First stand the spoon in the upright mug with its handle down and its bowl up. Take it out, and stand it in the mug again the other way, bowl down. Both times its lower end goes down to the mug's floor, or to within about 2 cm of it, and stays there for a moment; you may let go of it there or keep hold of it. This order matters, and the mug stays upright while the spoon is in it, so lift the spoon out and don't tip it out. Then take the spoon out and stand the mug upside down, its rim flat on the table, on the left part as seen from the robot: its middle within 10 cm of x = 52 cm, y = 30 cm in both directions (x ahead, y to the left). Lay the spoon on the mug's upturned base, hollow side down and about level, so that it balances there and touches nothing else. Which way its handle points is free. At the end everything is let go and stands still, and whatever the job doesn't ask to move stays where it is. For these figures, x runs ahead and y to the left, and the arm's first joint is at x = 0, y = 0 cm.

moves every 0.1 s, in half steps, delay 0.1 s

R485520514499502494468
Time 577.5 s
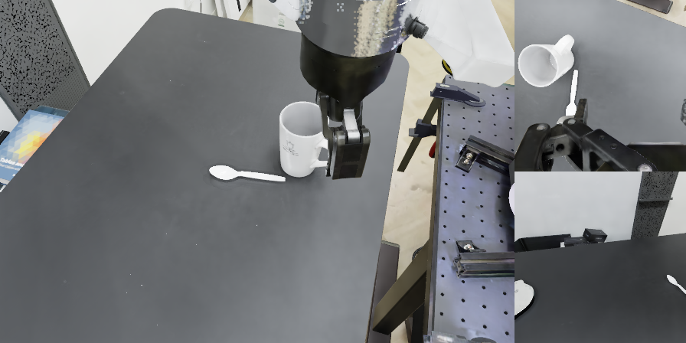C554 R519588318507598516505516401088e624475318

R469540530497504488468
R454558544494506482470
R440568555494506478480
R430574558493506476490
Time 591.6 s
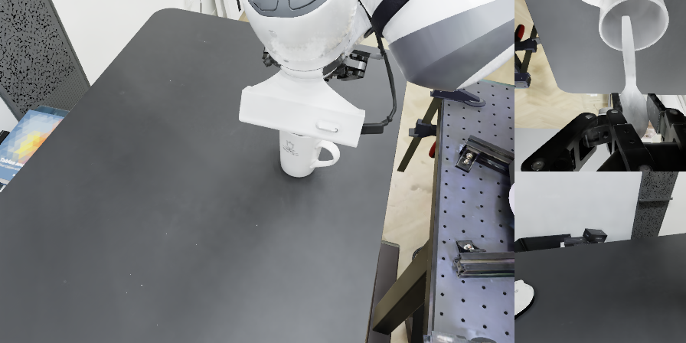C554 R521602364519577561404501529030e601476325

R485586506
R484584505
R484580505
R484562505
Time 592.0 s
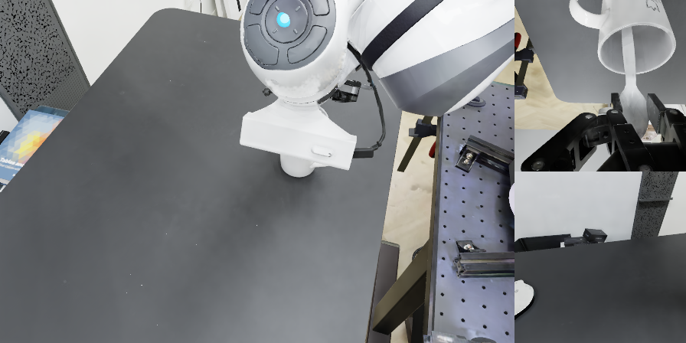C554 R521611364519576562404501529030e594477325

R484556505
R481550504
R480546505
R480544505
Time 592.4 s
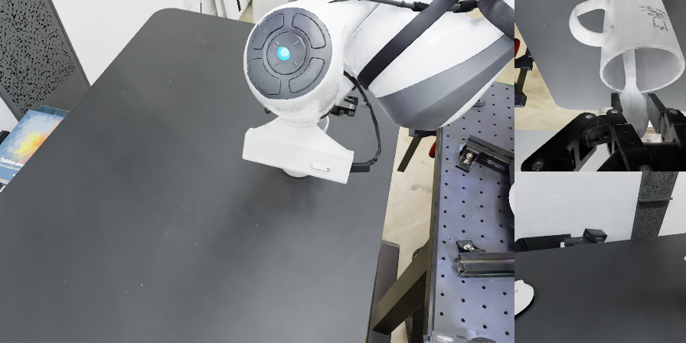C554 R521619364520576562404501529030e588479326

R480538505
R480536505
R479536503
R479538503
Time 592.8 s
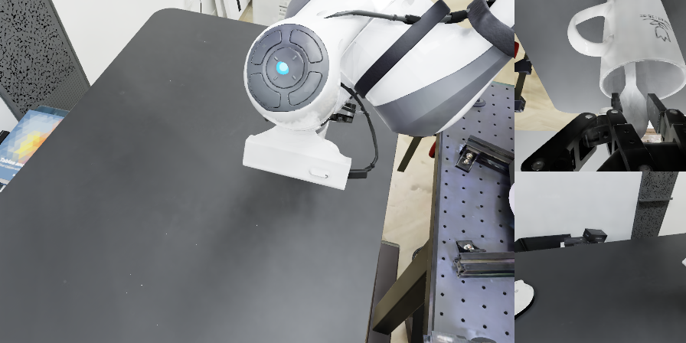C554 R521622364520576562404501529030e585481326

R480538505
R481534504
R481528504
R481522504
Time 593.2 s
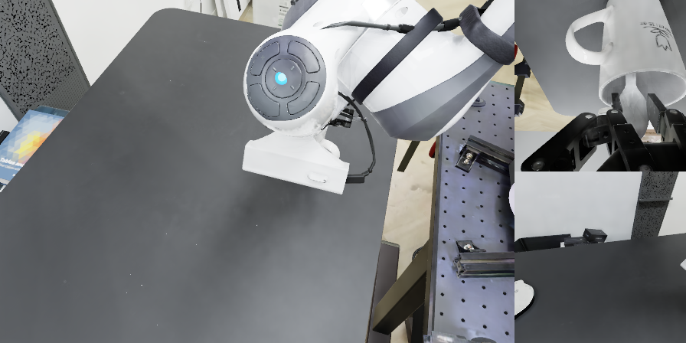C554 R521625364520576562404501529030e583482326

R481520504
R481518504
R486516504
R489512502
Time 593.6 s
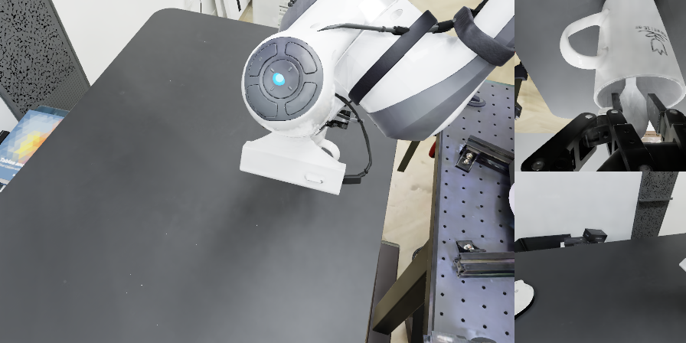C554 R520626365519577561404500529030e582482326

R495508499
R498502497
R500498496
R501496497
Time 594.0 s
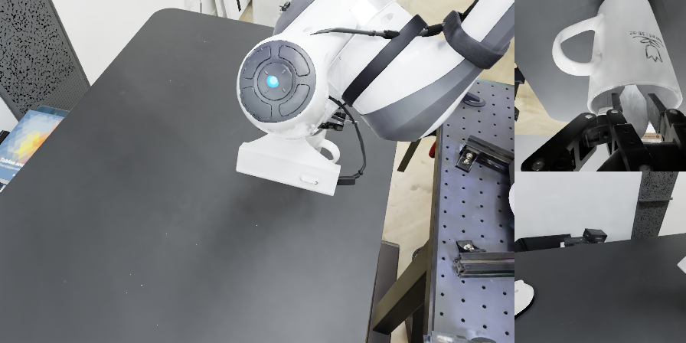C554 R519628365519577561404500529030e580483327

R502496499
R503496501
R503496501
R503496501
R503496501
R503496501
R503496501
R502450499
R502402499
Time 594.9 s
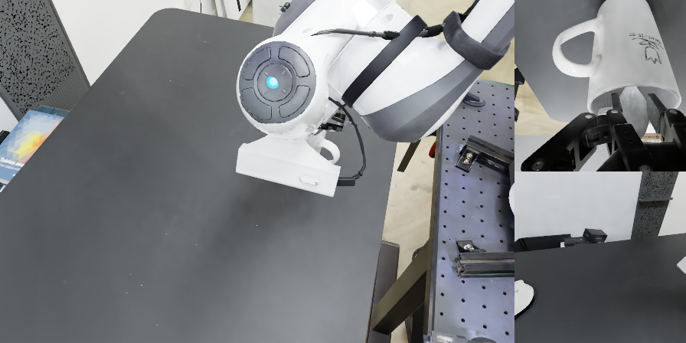C554 R518627365518577561404500529030e581483327

R504360500
R510336497
R508344498490498499490
R508362498483498499490
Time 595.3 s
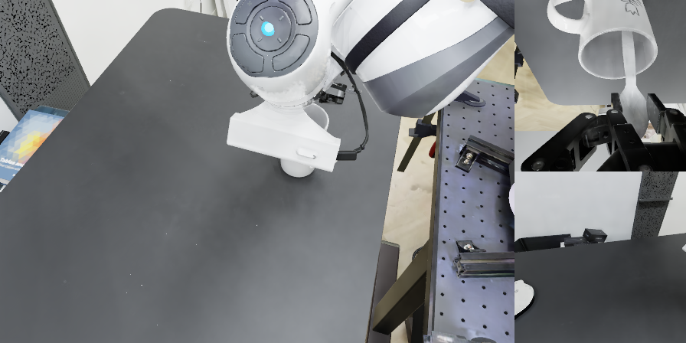C554 R516613366517576563405498530030e590479326

R498404504470498501490
R486438511463498504490
R469474518452498505490
R452498522447498508490
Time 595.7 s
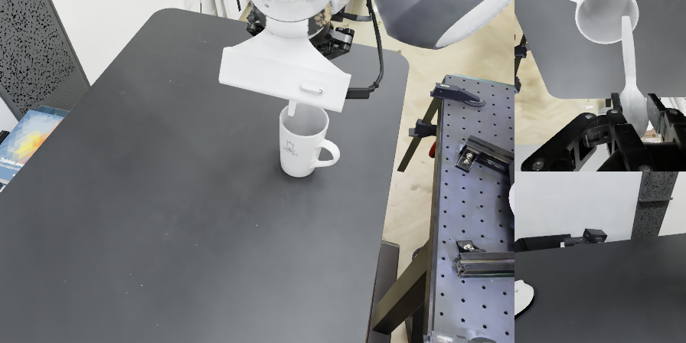C554 R515595367515582556405497530030e605475326

R442526523443498511490
R435544525443496513490
R434570523447496513490
R434586523451496511490
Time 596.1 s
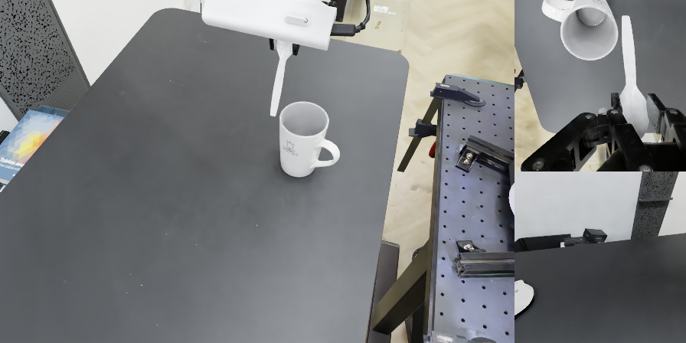C554 R508596371508595529405499530030e605475329

R441586519460496507490
R441590519465496507490
R441592519466496509490
R442596520466496509490
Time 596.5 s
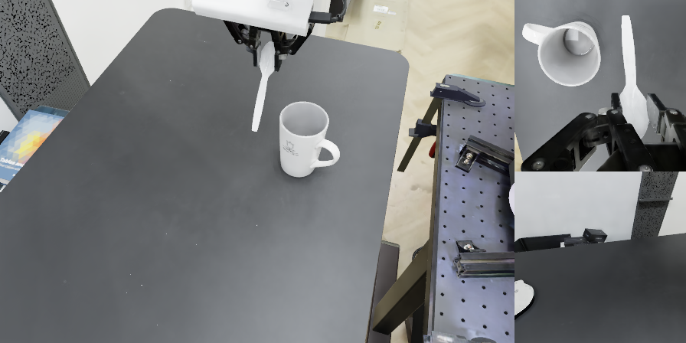C554 R502607373503600508405500530030e594478333

R453574519475496508490
R451576520475496508490
R446580516471496510490
R442586516467496511490
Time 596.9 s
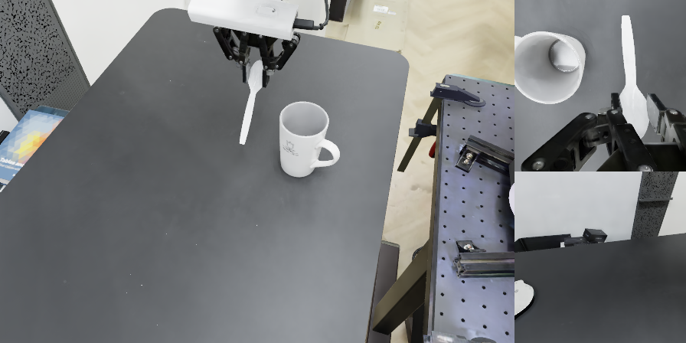C554 R497618376499600494405501530030e583483337

R437592524463496513490
R436598526461498512490
R441588521462496511490
R436586522458496511490
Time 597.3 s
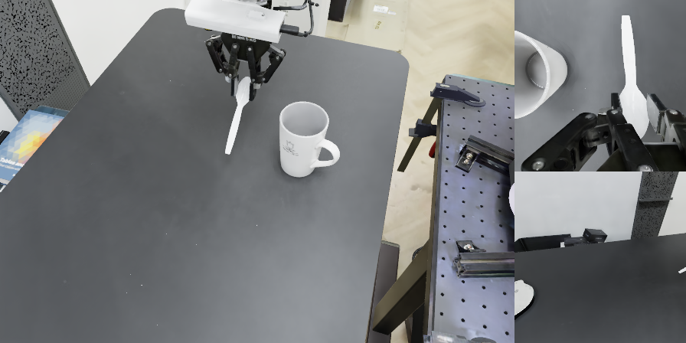C554 R492627379494598480405500530030e574489343

R430582519454496513490
R437566515461496512490
R435564516462498514490
R437562512462498514490
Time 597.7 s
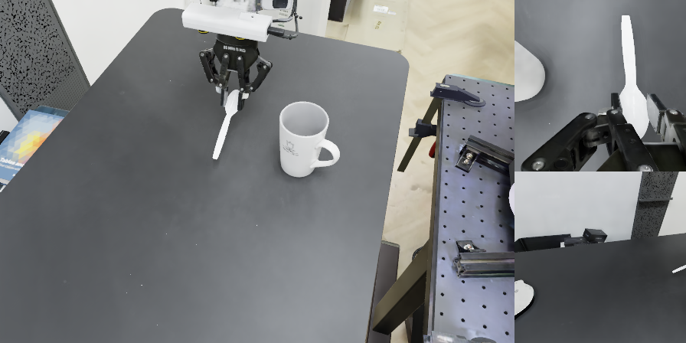C554 R485639383489591461405502530030e565501356

R440556508462498514490
R447554508468496512490
R455550506474498511490
R460542503478498511490
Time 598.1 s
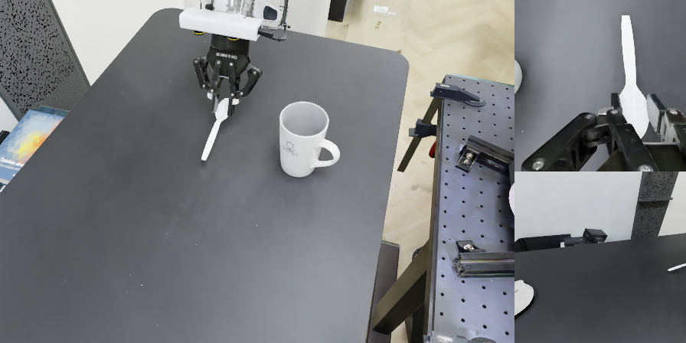C554 R480646386486584447405502530030e561512365

R466536497482498509490
R471530494486498508490
R477526493490498506490
R482524490491498505490
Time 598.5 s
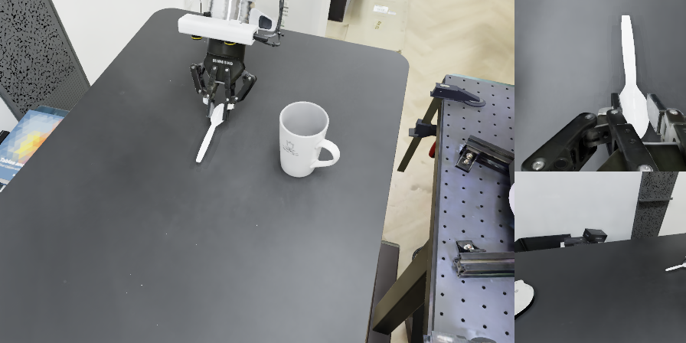C554 R478651387484581443405502530030e560518369

R484524489493498504490
R487522489494498506490
R489518490494498506490
R489514490494498506490
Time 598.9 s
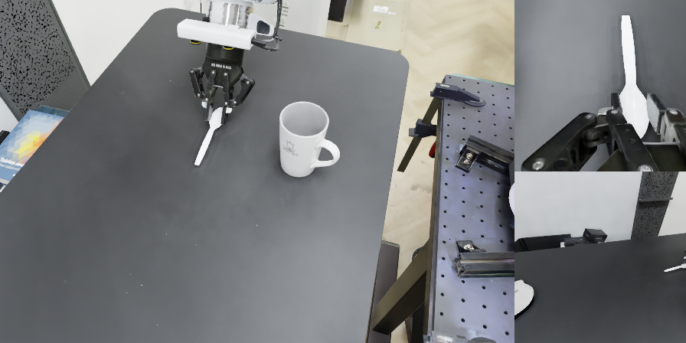C554 R477653387484580442404502529030e559521370

R489510493494498506490
R489508493494498506490
R489508493494498506490
R489508490493500504490
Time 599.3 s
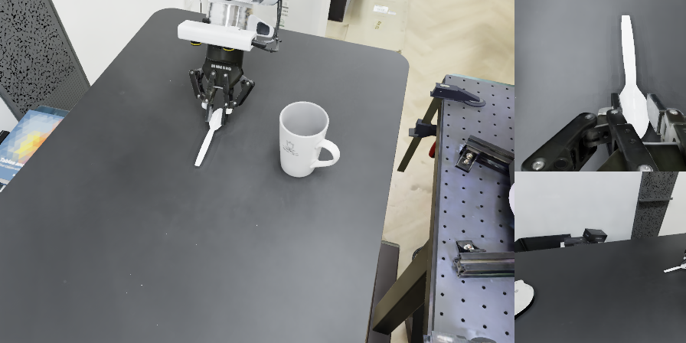C554 R476654387484580442404502529030e559522370

R492508491
R494506494
R497504499
hold
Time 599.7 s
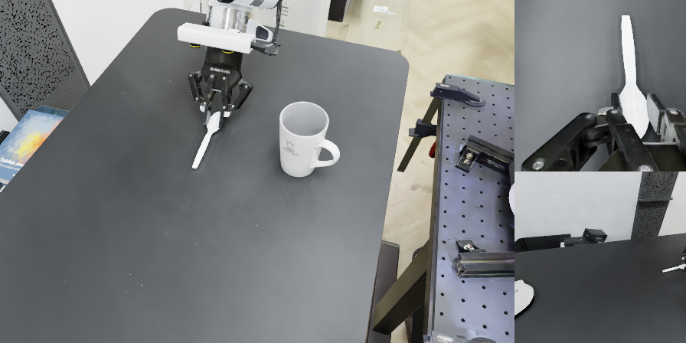C554 R475655386482578440404501529030e558523370

hold
hold
R503498501
R504498500
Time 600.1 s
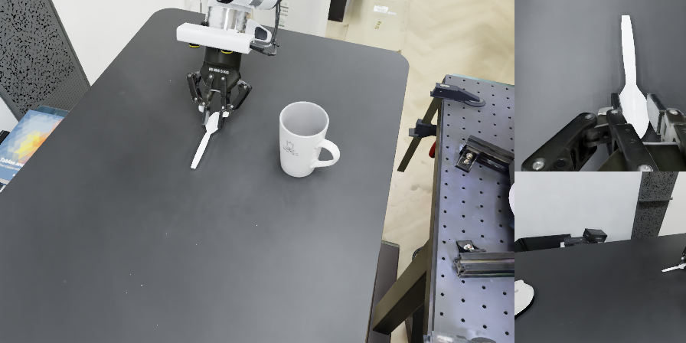C554 R475655386482578439404501529030e558524371

R504500500
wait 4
R502498496502500499517
R502498496502500499517
R503498498502500499517
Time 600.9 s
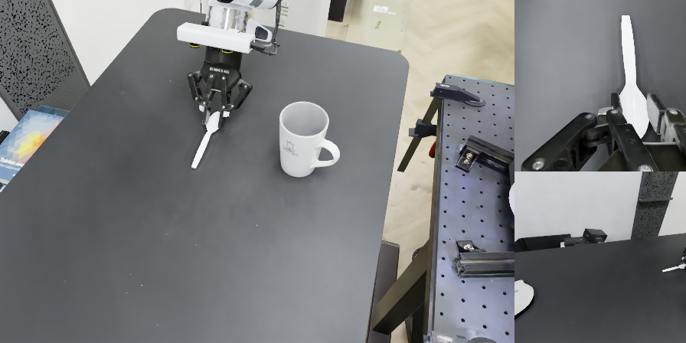C554 R475655386482578439404501529034e558524371

R502498499502500499510
hold
hold
hold
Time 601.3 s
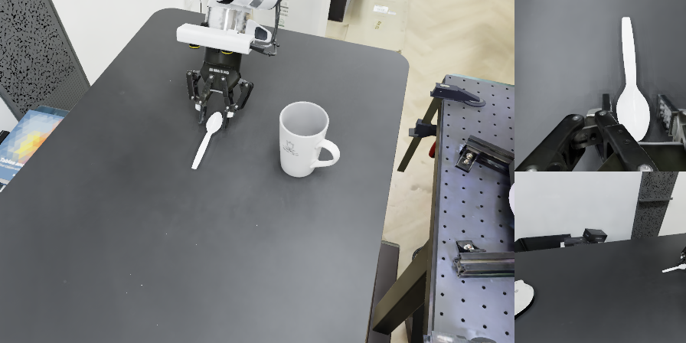C554 R475655386483578440404501529047e558524370

hold
hold
hold
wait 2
R500478500504500500489
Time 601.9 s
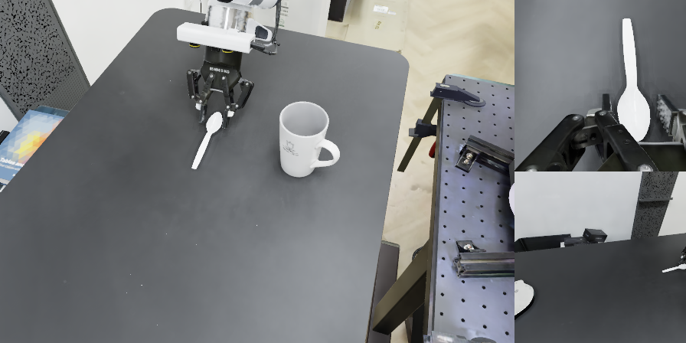C554 R475655385483578440404501529047e558523370

R499454498506500499489
R497456490522500494491
R497464483535500488500
R499480475546500484500
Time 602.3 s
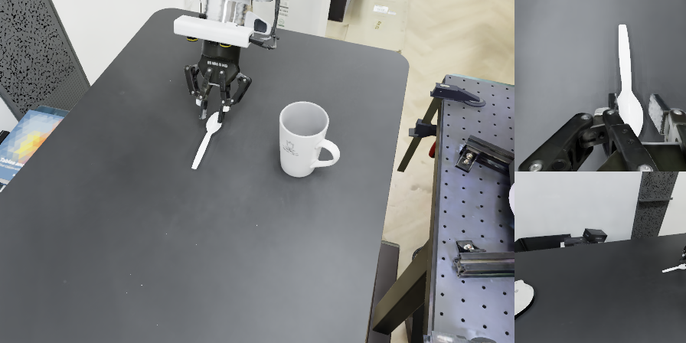C554 R474650386483581444404500529036e558519367

R502490468550498482500
R505494469551498481500
R508496474553500483500
R507496480553500483500
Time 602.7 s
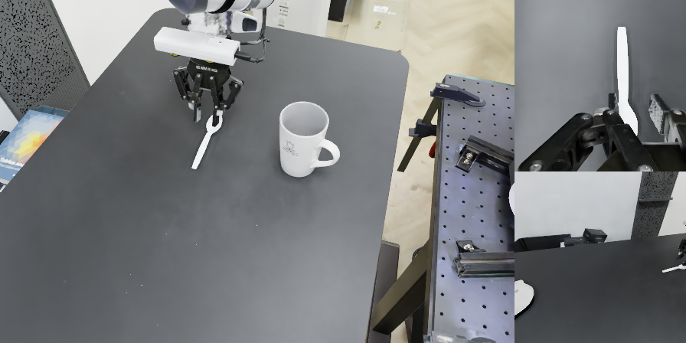C554 R472648381490593465404500529036e556511354

R506496483553500483500
R503496482553500483500
R499496482553500483500
R497496483554500484500
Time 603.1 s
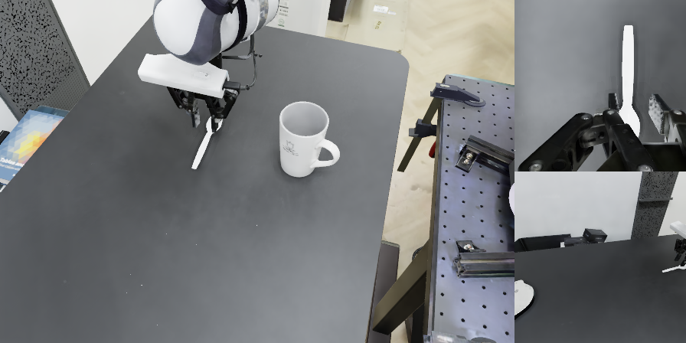C554 R473647377498600491404501529036e554507340

R494498482552498485500
R492500484552498485500
R489502486554498484500
R487508489556498485500
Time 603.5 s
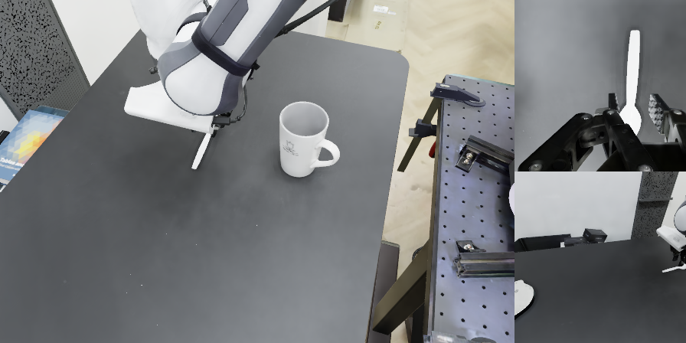C554 R473645373506599516404501530036e552507324

R485512490557498482500
R485512490557498482500
R480510493559498481500
R476510503545496485500
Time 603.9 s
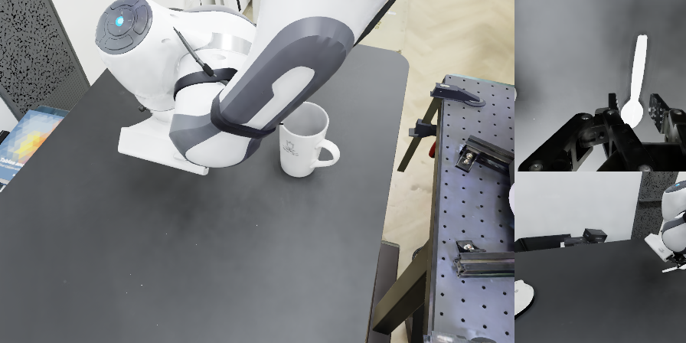C554 R474644369513591540405500530036e551511309

R472510503541496487500
R472508507541496487500
R472506507541498487500
R472504500543496486500
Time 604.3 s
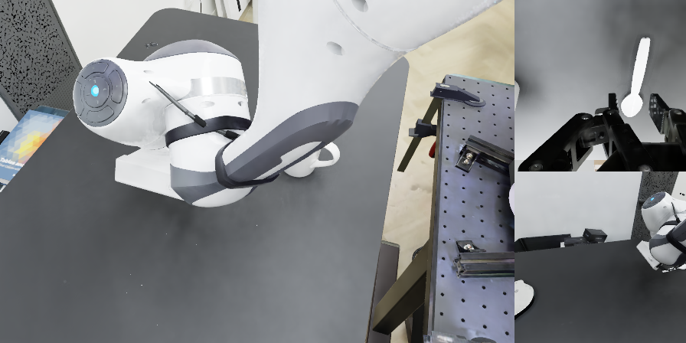C554 R473644367517582555405500530036e550517298

R472506496543496486500
R471506494543494486500
R471508499533494489500
R473510505525494492500
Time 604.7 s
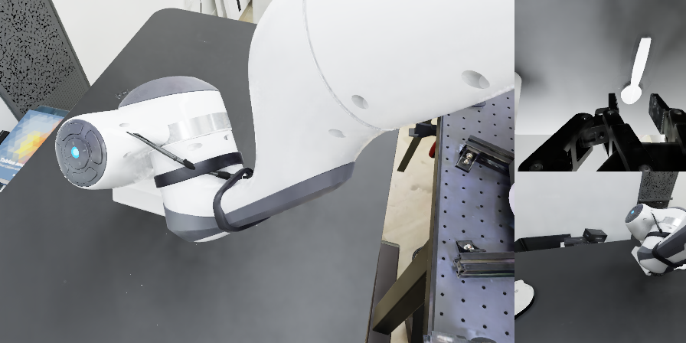C554 R473643365522571567405500531036e550524292

R476508510518496494500
R479506512513496495500
R482506509511496496500
R482506506509496495500
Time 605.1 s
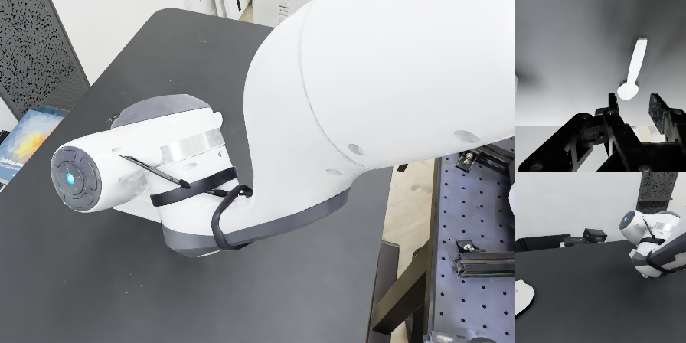C554 R472643366522567571405500530036e549529289

R482510501507496496500
R486510499
R490510499
R496506498
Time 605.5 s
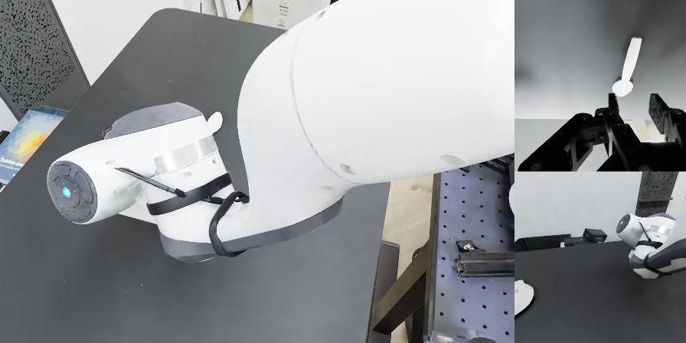C554 R470644366522563574404500528036e548531289

hold
R501498497
R502496496
R504498495
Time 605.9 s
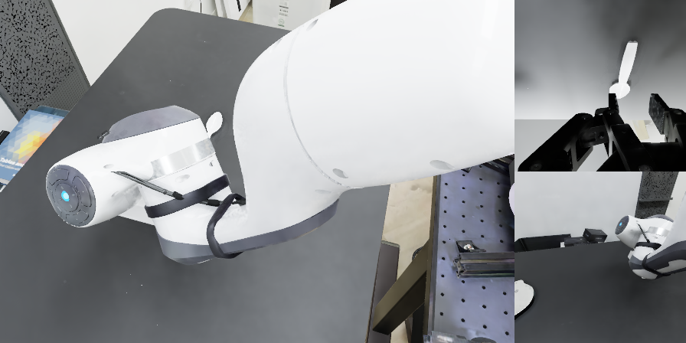C554 R469645367522563574404500528036e548533290

R504498495
R504498495
R505496497
R505496497
R505496497
R505498497
R506498499
R505500501
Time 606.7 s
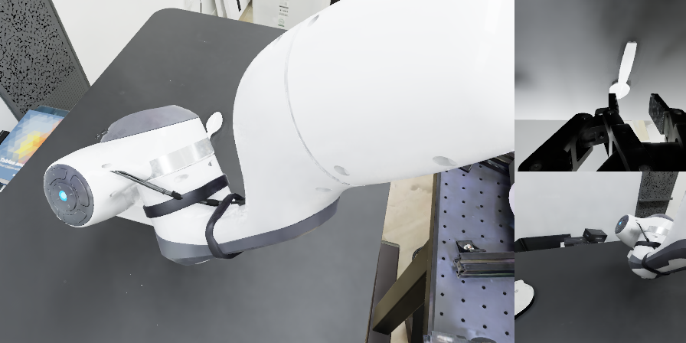C554 R469644366522564574404500528036e548532290

R505500501
hold
R500520500
R499534498
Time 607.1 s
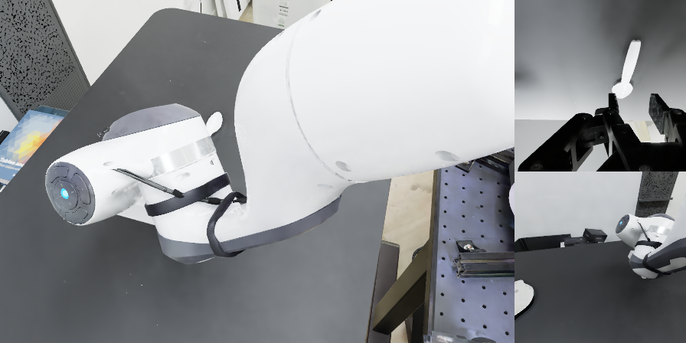C554 R470644366523564574404501529036e548531290

R497542499
R495544503
R490544506
R485536509
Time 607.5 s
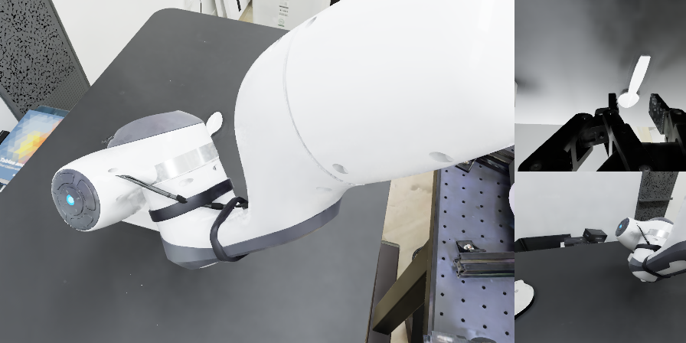C554 R472648364524565572404503530036e547532290

R481534511503498505500
R478532511503498505500
R477530509
R477534509
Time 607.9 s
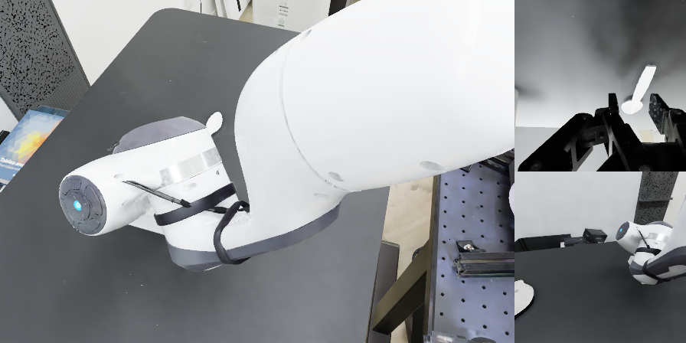C554 R472651365524565572405503530036e547533290

R476536507
R477536509
R477530509
R477526509
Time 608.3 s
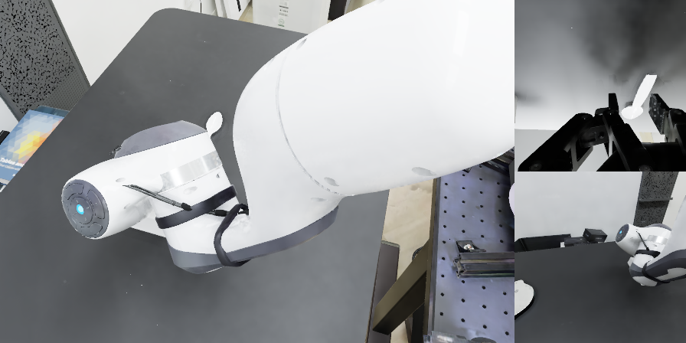C554 R472653365524565572405502530036e546535291

R477522509
R476520507
R476520507
R481518507
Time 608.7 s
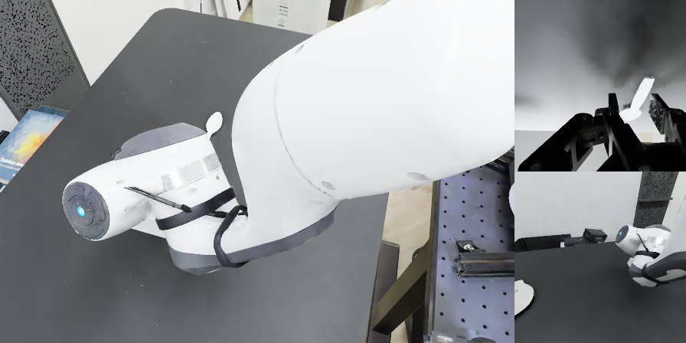C554 R471654365524565573404502529036e546536291

R487514505
R493508504
hold
hold
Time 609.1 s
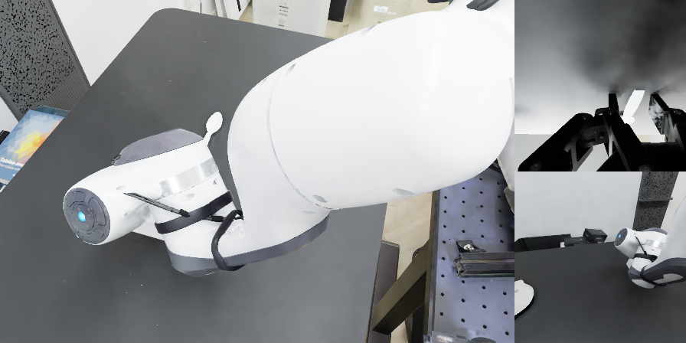C554 R469656366522564573404500529036e545539291

R502496499
R503496498
R503496498
R503496498
R503496498
R504496500
R504498500
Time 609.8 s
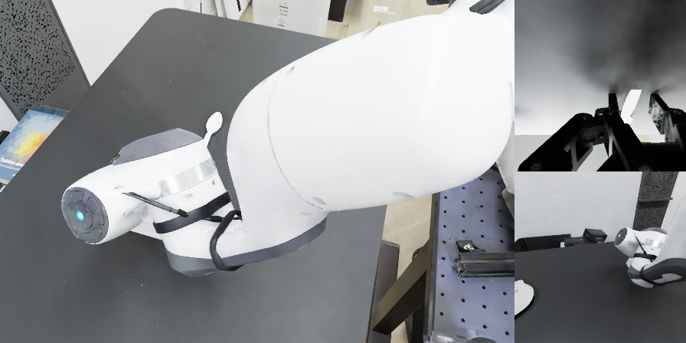C554 R469656366522564573404500529036e545539291

R505498501
R507500500
R504500500499500498465
R504498500499500498465
R502498499499500498467
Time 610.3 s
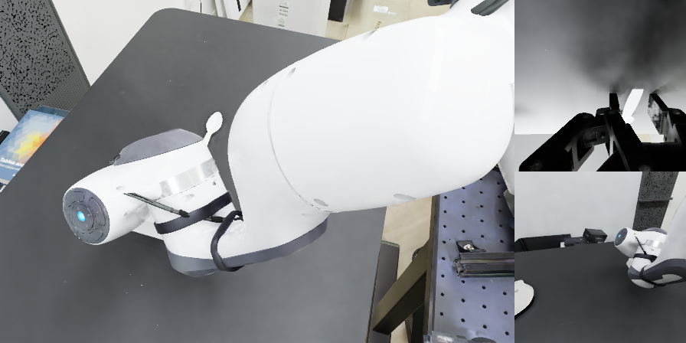C554 R469656366522564574404500529029e545539291

R502498499500500500477
R502498499500500500487
R501498497500500500490
R501498497500500500490
